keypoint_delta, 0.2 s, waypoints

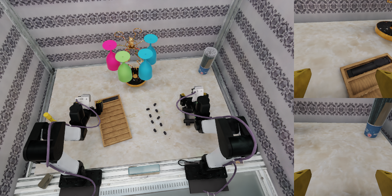R 253 826 536, -4 34 94, 100 -2 5, 93. L -325 846 500, 3 37 93, 100 -2 -2, 93. Camera 933, 0 85 53, 100 0 0

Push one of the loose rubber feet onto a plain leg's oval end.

R498506491537522492457527488 L503503492478519486559519495
